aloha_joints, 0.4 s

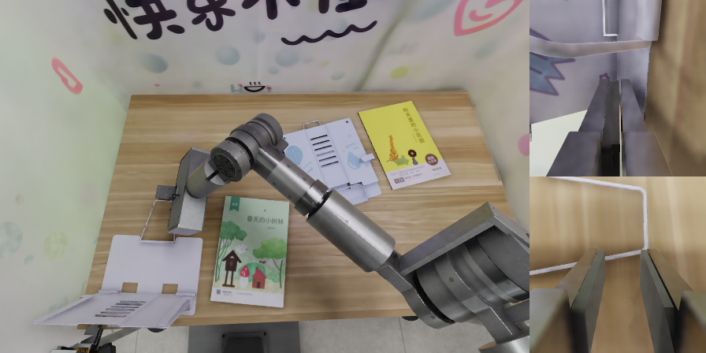R joints 161 -104 -152 -41 72 72 -39, 488 125 44, 4 49 -87, 100 -10 -1, 16. L joints -25 -113 116 -123 6 -7 119, 272 267 14, 95 -7 -31, -31 2 -95, 0. Camera 331 -49 640, 35 -5 -94, -4 -100 4
[-0.437, -1.972, 2.026, -2.147, 0.106, -0.122, 2.084, 0.00, 2.809, -1.811, -2.657, -0.707, 1.250, 1.256, -0.672, 0.20]

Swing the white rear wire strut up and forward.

[-0.437, -1.972, 2.026, -2.147, 0.106, -0.122, 2.084, 0.00, 2.830, -1.974, -2.519, -0.373, 1.148, 1.229, -0.866, 0.18]
